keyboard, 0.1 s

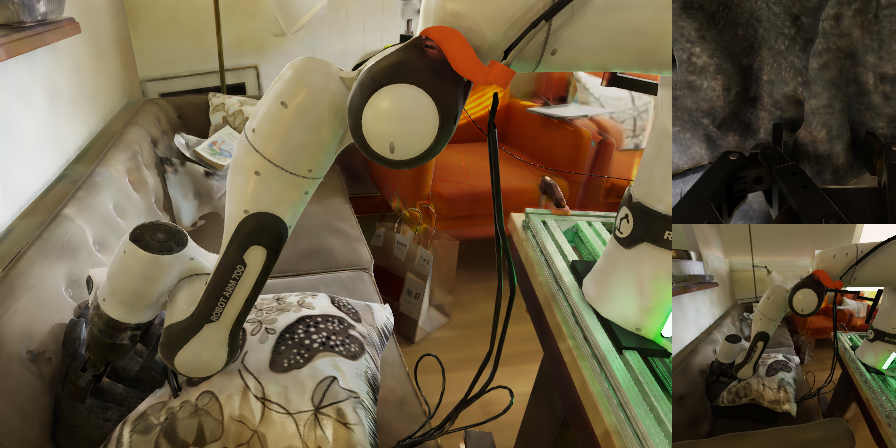R -403 598 521, -51 86 5, -11 -1 -99, 56. Camera 736, 0 49 87, 100 0 0

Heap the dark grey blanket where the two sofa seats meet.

> x41
